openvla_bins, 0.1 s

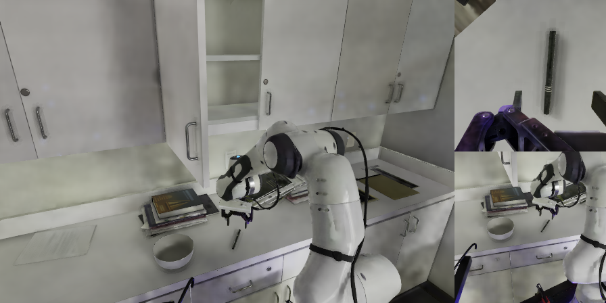R 46 343 1219, 1 93 37, -97 -9 23, 79. Camera 837, 0 -93 -36

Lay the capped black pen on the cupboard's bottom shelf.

128 131 129 127 129 128 229
